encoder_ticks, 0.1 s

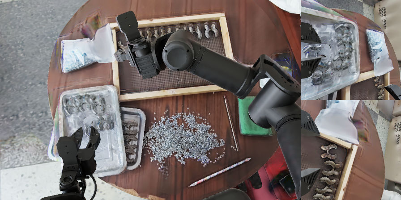R joints -58 -22 56 -76 -100 44 -60, 627 -68 93, 56 4 -83, 8 -100 0, 70. L joints 14 11 -3 -143 3 75 -11, 422 164 49, 69 -21 -69, -29 -96 1, 30. Camera 165 46 1031, 27 -11 -96, -37 -93 0
1384,1801,2687,1181,913,2550,1363,70,2208,2178,2014,421,2083,2905,1924,30

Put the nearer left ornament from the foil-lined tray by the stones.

1384,1801,2687,1181,913,2550,1363,70,2216,2191,2020,441,2110,2880,1945,26
